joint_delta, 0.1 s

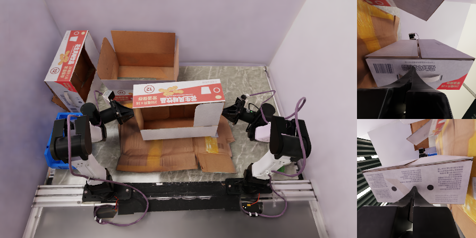R joints -11 94 22 72 -74 105, 286 -189 188, 45 89 1, -19 10 -98, 0. L joints 9 98 26 70 74 -92, 301 180 175, 44 -90 1, 3 2 100, 0. Camera -191 45 943, 50 -6 -86, -5 -100 4

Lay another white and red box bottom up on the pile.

R510484497483510483500 L491496495508497500500
